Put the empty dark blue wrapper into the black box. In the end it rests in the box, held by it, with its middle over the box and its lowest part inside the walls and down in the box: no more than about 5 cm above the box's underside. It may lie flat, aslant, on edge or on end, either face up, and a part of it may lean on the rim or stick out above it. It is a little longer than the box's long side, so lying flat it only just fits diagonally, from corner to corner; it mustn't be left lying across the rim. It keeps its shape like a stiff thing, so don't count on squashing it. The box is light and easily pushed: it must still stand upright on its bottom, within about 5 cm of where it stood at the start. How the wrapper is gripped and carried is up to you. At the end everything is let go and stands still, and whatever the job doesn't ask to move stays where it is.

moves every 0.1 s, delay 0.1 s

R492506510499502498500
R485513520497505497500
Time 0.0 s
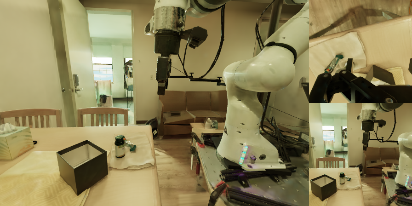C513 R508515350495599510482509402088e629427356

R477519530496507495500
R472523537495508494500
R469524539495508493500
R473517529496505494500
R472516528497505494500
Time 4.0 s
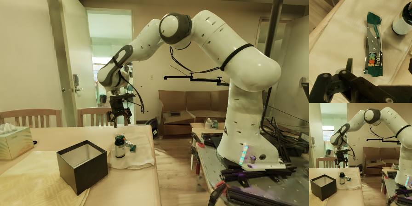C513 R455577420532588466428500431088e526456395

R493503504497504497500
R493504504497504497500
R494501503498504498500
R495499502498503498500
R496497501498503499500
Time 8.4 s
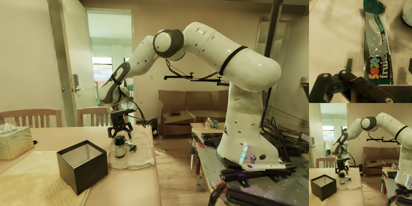C513 R457600415533587463425500434088e520468397

hold
hold
hold
hold
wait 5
R499501501499500500460
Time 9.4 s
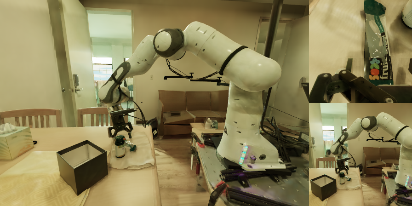C513 R457599415533587463425500434088e520468397

R499501501499500500460
R499501501500500500460
R499501501500500500460
R499501501500499500460
R499501501500499500460
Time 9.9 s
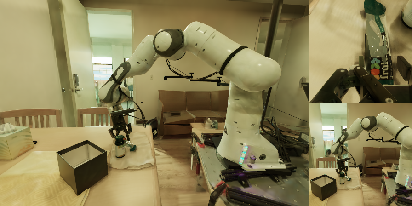C513 R457599415533587462425500434051e520468397

R499501501500500500460
R499501501500500499463
R499501501500500499466
R499501500500500499467
R500501500500500499467
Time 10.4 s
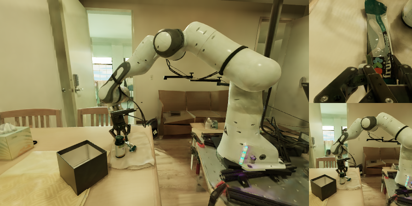C513 R457599416533587462425500434034e520468397

hold
hold
hold
hold
hold
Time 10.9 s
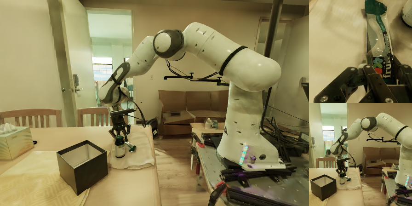C513 R457600416533587462425500434034e520468397

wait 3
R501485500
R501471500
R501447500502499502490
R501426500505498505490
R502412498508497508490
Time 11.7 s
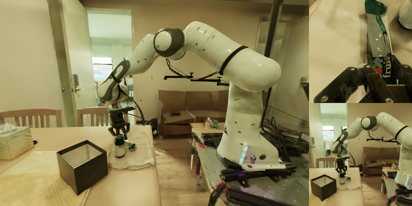C513 R455594416533587462425499433033e521466397

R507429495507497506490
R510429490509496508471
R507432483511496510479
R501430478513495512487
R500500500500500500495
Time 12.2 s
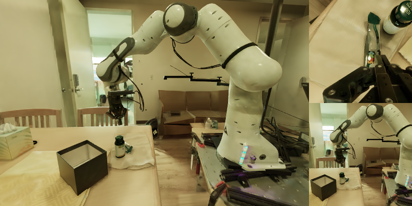C513 R452569416525593471429497430003e529449391

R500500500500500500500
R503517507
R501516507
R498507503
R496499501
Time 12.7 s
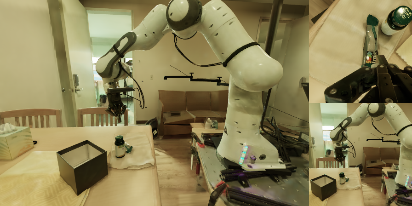C513 R452567415525593473429499430000e531445389

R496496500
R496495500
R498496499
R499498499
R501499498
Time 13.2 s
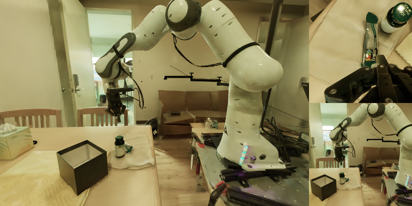C513 R451567416524593473429498430000e530446389

R501499498
R501499499
R502499499
R502499499
R502499500
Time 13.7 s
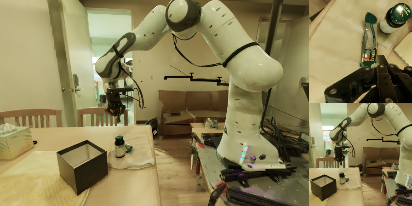C513 R451567415524593473429497429000e530446389

R502514499500502500540
R502529499500504499540
R502543499501505499540
R501553499501506498540
R499550500501506498540
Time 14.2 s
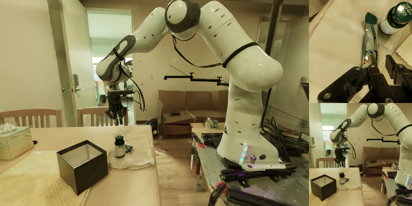C513 R452572415524593472428497430026e529448390

R499550499501506498540
R498546499502506498540
R497543499502506499540
R496532500502505499531
R495528499502504499522
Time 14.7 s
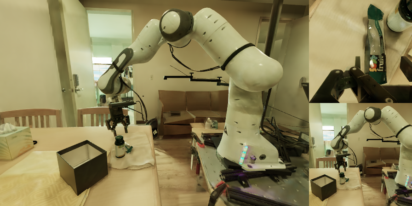C513 R454588414524592470425498433070e525454392

R495524498502503499513
R495522498502503500500
R494522497502503500500
R494521497502502500500
R495519497
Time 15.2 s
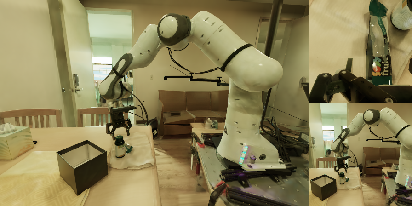C513 R454594413524592470425498434088e523457392

R495518497
R495518497
R495518497
R495515497
R495512498
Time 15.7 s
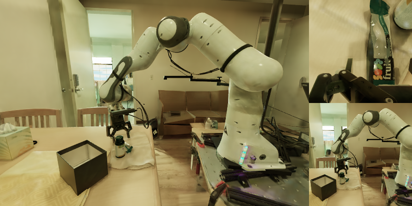C513 R455598413524592470425498434088e522459393

R495510498
R494508499
R494508499
R495508499
R496506499
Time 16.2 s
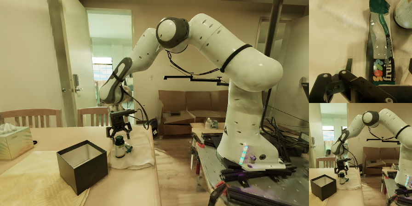C513 R454599412524593471424499435088e522460393

R497504500
R498501501
R499499502
R500498502
R501499502
